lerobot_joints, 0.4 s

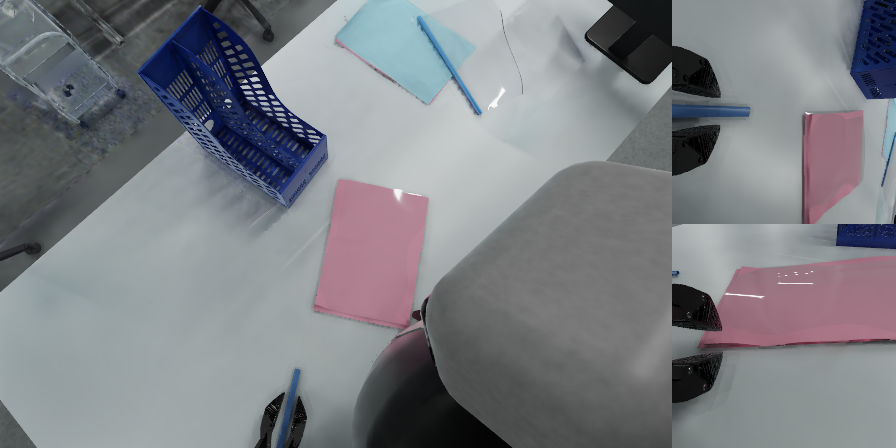R joints 70 -21 9 -134 -71 24 -9, 69 -48 29, 43 57 -70, -43 -56 -71, 21. L joints 71 67 -25 -96 12 -48 25, 28 275 21, 65 -49 -58, -60 -80 0, 27. Camera 158 112 860, 20 -9 -98, -41 -91 0
{"right_j1.pos": 69.5, "right_j2.pos": -20.7, "right_j3.pos": 8.7, "right_j4.pos": -134.4, "right_j5.pos": -70.8, "right_j6.pos": 24.1, "right_j7.pos": -8.8, "right_grip.pos": 23, "left_j1.pos": 71.4, "left_j2.pos": 66.9, "left_j3.pos": -25.2, "left_j4.pos": -96.1, "left_j5.pos": 12.2, "left_j6.pos": -47.9, "left_j7.pos": 24.7, "left_grip.pos": 29}

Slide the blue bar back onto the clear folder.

{"right_j1.pos": 69.5, "right_j2.pos": -20.7, "right_j3.pos": 8.7, "right_j4.pos": -134.4, "right_j5.pos": -70.8, "right_j6.pos": 24.1, "right_j7.pos": -8.8, "right_grip.pos": 24, "left_j1.pos": 69.9, "left_j2.pos": 65.5, "left_j3.pos": -25.8, "left_j4.pos": -94.8, "left_j5.pos": 12.6, "left_j6.pos": -47.9, "left_j7.pos": 23.4, "left_grip.pos": 0}
